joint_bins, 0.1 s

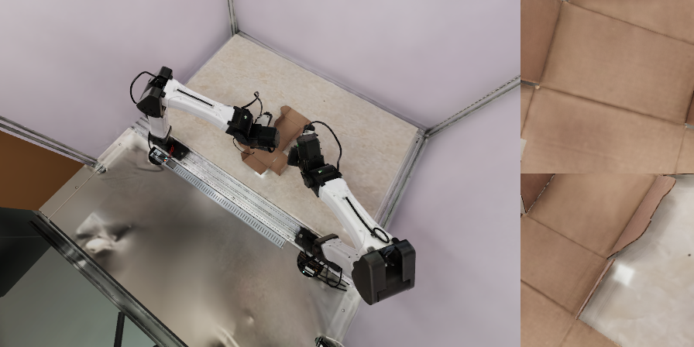R joints 53 79 51 -21 10 24, 249 -120 141, 53 42 -74, 46 -87 -16, 27. L joints -68 114 89 -49 -24 -80, 227 18 96, 47 -8 -88, 21 -96 20, 6. Camera -81 -171 819, 24 17 -96, 57 -82 0

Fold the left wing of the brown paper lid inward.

124 139 135 128 127 137 97 124 129 125 130 127 114 0
